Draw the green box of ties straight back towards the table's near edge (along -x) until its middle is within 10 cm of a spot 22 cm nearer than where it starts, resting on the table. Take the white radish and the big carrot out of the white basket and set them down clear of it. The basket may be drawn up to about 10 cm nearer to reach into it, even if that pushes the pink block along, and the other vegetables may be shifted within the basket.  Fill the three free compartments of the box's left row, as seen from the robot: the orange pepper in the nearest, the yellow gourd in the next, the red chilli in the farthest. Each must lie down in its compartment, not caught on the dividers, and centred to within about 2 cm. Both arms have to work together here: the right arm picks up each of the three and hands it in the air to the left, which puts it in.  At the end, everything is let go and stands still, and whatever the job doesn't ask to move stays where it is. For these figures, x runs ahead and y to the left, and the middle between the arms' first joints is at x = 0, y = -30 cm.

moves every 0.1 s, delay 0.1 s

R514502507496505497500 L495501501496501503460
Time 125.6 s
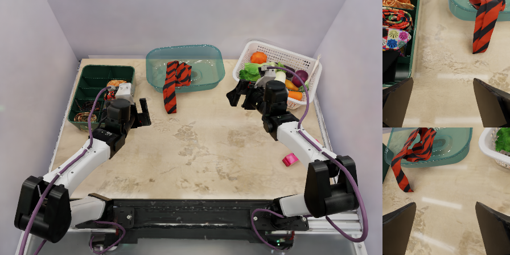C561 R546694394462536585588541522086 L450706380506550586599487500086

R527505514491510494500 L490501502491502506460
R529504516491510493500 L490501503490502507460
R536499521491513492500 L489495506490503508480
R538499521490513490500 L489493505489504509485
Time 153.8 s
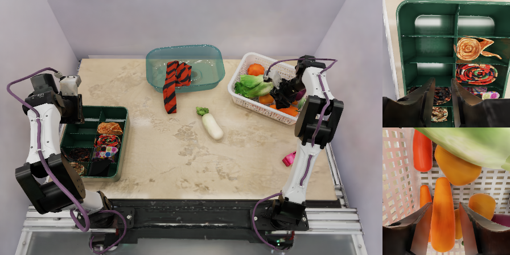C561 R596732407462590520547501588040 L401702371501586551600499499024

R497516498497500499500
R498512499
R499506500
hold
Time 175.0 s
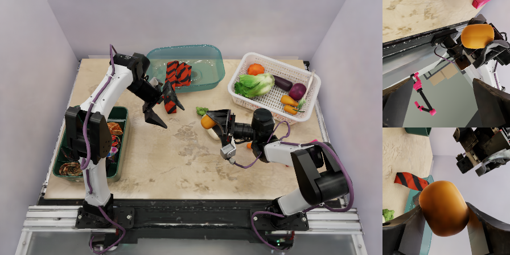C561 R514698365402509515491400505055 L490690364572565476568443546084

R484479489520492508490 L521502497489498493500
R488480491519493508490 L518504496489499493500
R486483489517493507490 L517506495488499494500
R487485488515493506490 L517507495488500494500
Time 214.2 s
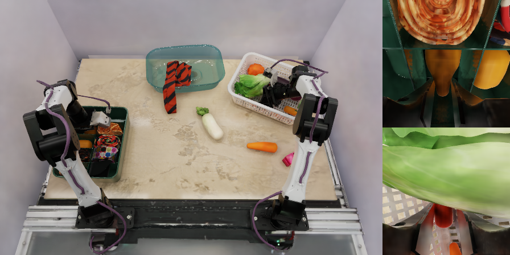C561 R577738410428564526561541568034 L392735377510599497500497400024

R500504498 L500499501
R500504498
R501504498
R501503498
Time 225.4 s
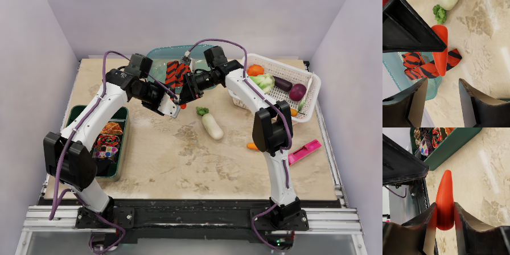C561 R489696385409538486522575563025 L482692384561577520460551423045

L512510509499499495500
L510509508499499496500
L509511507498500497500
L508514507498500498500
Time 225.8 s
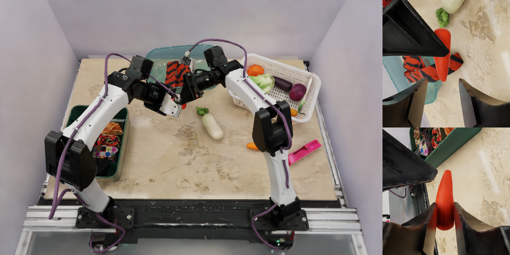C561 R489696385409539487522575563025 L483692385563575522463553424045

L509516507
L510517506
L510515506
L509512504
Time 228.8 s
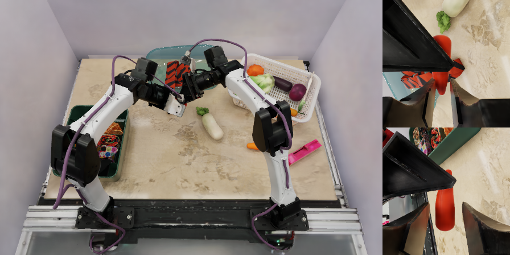C561 R489696386409539487523575563049 L486697388564574521464552423021

L499500498
L499500498
L499500498
R509498498 L489501500
R518497496 L479502502
R526495494 L467504503498499502490
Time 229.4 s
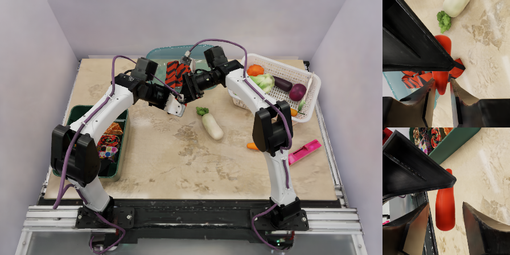C561 R490696385409539487523575562050 L486697388564574521464553423021

R532494492 L458505504496498502490
R529488490502498502500 L453505501494496505490
R524482489503497503500 L453505497492495506490
R520480488504496504500 L453504496490494508490
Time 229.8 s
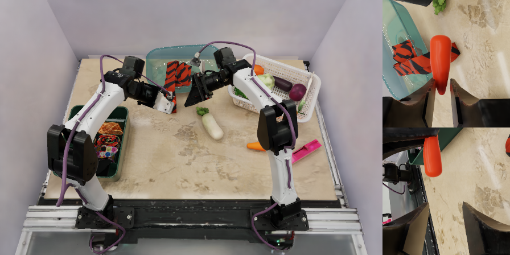C561 R499699387409541488527576559050 L473700390561577521467549419021

R515483488503497503500 L464500498493496507490
R514485488502497503500 L462500500493495508490
R515485489502497503500 L457505499491494510490
R518485490501497503500 L450508500489492511490
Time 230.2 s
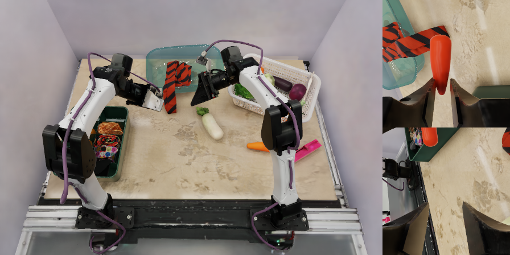C561 R504697386409541488526575561050 L463700390556581519469542414021

R515485491501497503500 L456506500491493510490
R516483492502498503500 L456506498491493510490
R515481493503497504500 L455506497490493511490
R517480494504497504500 L449505498489492511490
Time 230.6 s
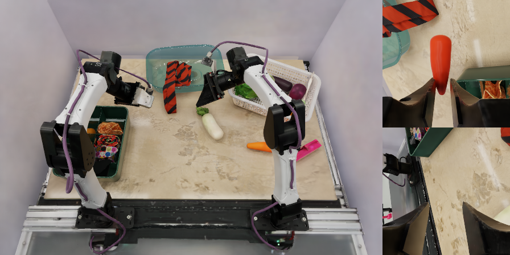C561 R509697385410541487526576559050 L451702391548586517474532409021

R513479494504497504500 L456505499491493510490
R508482494504498504500 L454507496490493510490
R503484493503498504500 L454506494489493511490
R499485493503498504500 L449505496488492512490
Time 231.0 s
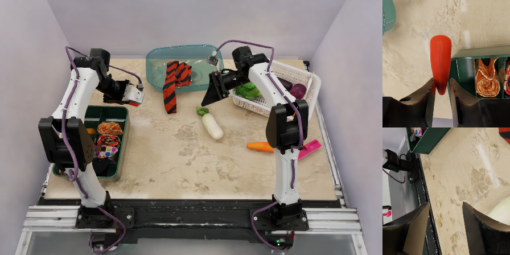C561 R513696385410541488526575560050 L438703392539591514480523405021

R498485493502498504500 L456505496490494510490
R498485493502498503500 L455506493490493510490
R498485493502498503500 L454506492489494510490
R499486493502498503500 L448504494489492511490
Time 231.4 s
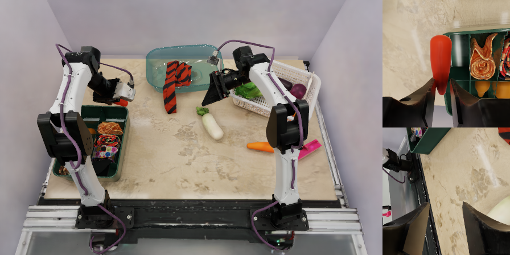C561 R513695385409540487525576560050 L426705393531595510486515402021

R499488495502498503500 L456504495490494510490
R499493497 L455506491491494510490
L456507490492495510490
R499502501 L454506492493495510490
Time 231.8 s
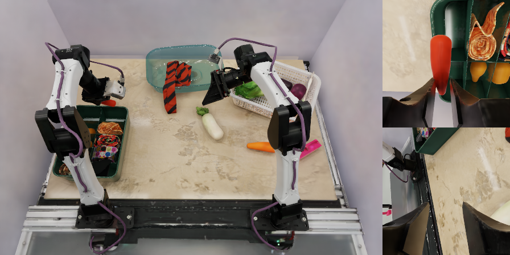C561 R513691383408538487522575562050 L414707393523597507493508401021

R499503501 L458505494494495509490
R499503502 L463506494494497507490
R499503502 L470507493494499505490
R499503502 L474506494495500503490
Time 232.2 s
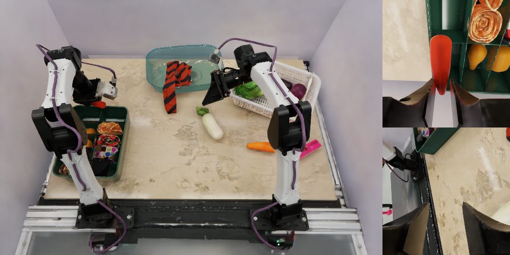C561 R513691383408538487522575562050 L405709394518598506498506400021

R499503502 L476506493495501503490
R499503501 L479505493495501503490
R499504501 L482503494496501503490
R499504501 L483502494496501502490
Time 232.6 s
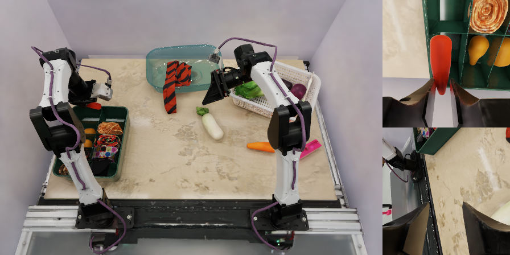C561 R513691383408538487522575563050 L400711393517599504498505400021

R499504501 L483503494496501502490
R499504501 L483503494496501502490
R499504501 L485503494495501502490
R499504501 L488501494496501502490
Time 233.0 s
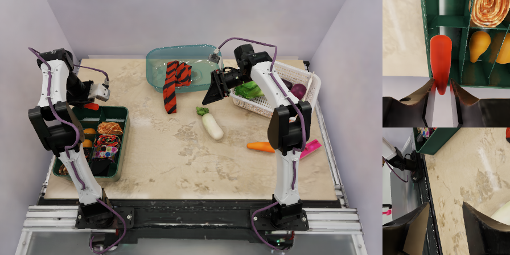C561 R513691383408538487522575563050 L397713394516599504498504400021

R500503501 L490500494496501502490
R500503501 L492499493496501502490
R500503501 L492499493496500502490
R500502501 L492499493496500501490
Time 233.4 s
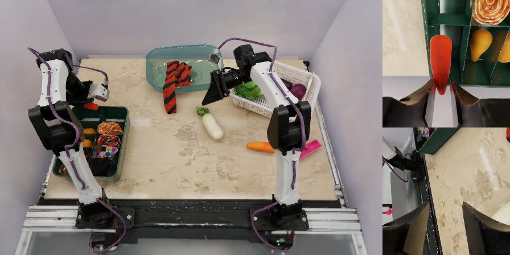C561 R513692383408538487522575562050 L396713394516599504498504400021

L492499493496500501490
L493500493496500501490
L495501494497501501490
L498501496
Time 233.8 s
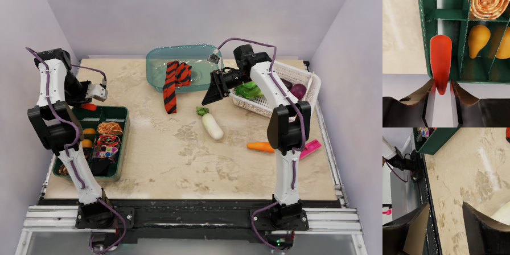C561 R513692384408538487522575563050 L394713393515599501498501400021

hold
hold
hold
hold
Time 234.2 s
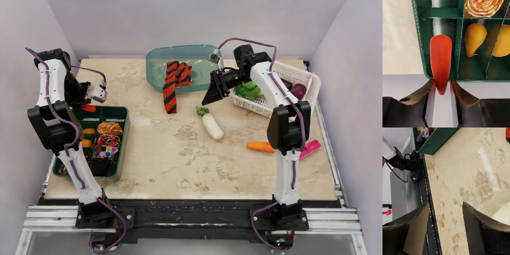C561 R513692384408538487522575562050 L394713392515599500497500400021

hold
L500512502
L500525503499501499490
L500534503
L500538503
L500537503
L499533504
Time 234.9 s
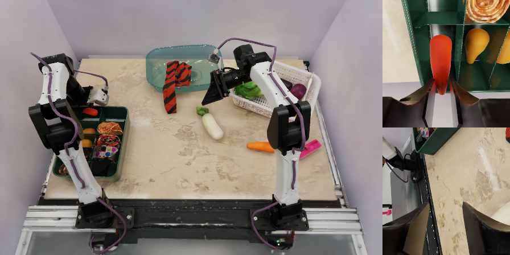C561 R513692384408538487522575562050 L394720392516599497496498400021

L499523505
L499521504
L499520503
L500521501
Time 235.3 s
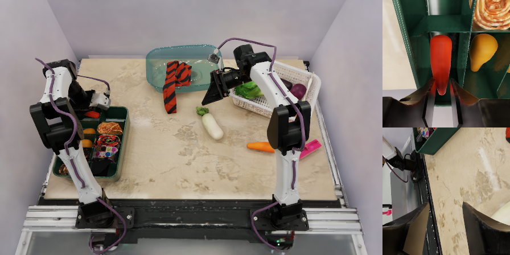C561 R513692384408538487522575562050 L394726392515599498496499400021

L500517501
L500515501
L501515500
L501517498
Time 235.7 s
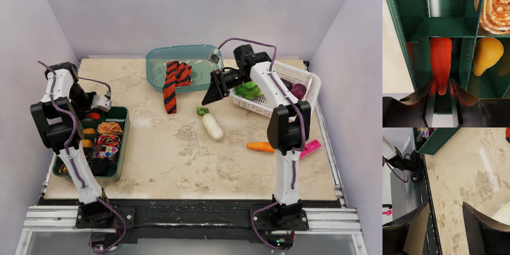C561 R513692384408538487522575562050 L394729393515599499496499400021

L501518498
L501518498
L501515499
L501512498
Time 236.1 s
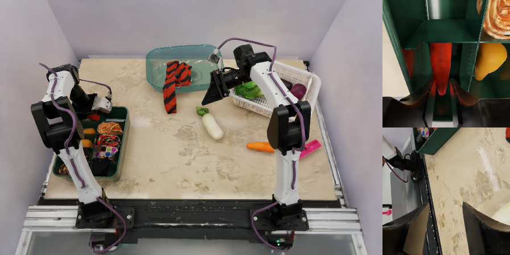C561 R513692384408538487522575562050 L394732393515599499496499400020

L501509498
L501509498
L501508497
L501508497
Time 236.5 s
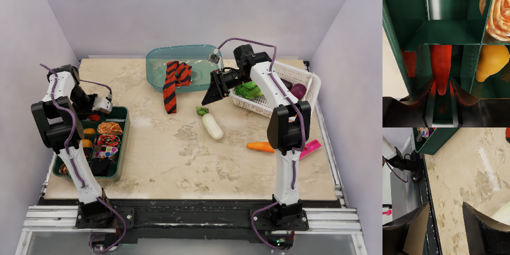C561 R513692384408538487522575562050 L394733393515599499496500400020

L501507497
L501504499
hold
hold
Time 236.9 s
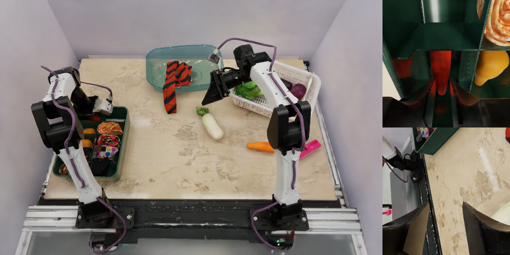C561 R513692384408538487522575562050 L394735392515599498496499400020

hold
L501500500499500500514
L501499500499500500509
L501499500499500500507
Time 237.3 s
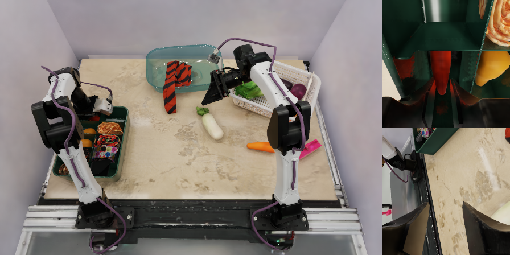C561 R513692384408538487522575562050 L394735392515599499496499400024

hold
hold
hold
L500485500
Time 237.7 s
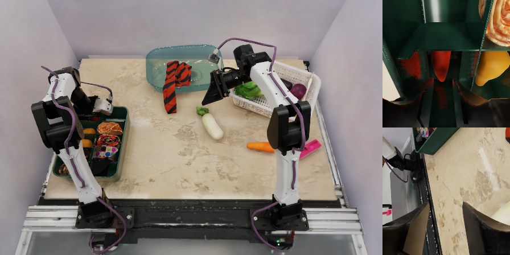C561 R513692384408538487522575562050 L394735392515599499496499400028

L500471500
L500458500
L501451499
L506447495502500500500
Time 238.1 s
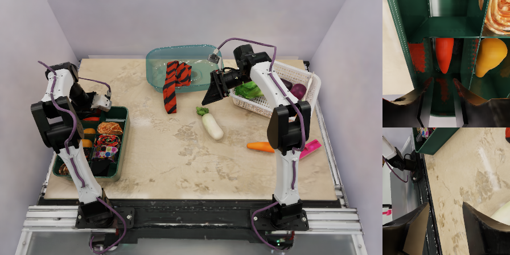C561 R513692384408538487522575562050 L394727394515599499496500400028

L511445493504500501500
L516441492507500502500
L520431496511500503500
L516439499511500503500
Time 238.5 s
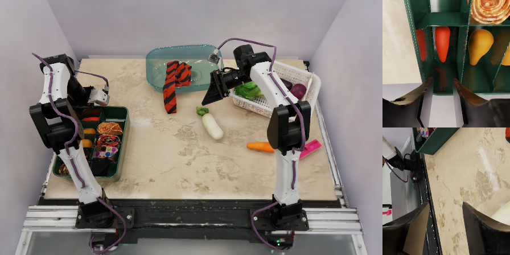C561 R513692384408538487522575562050 L396717393515599500495500400028

L511454500509499502500
L505474497505498501500
L503485497503497501500
L503486499503498501500
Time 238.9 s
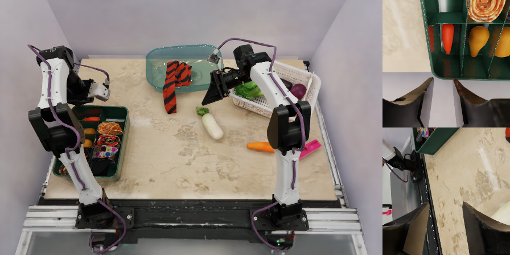C561 R513692384408538487522575562050 L398708393513599505494505400028

L503486499504498501500
L502486499504499501500
L502487500504499501500
L502491500
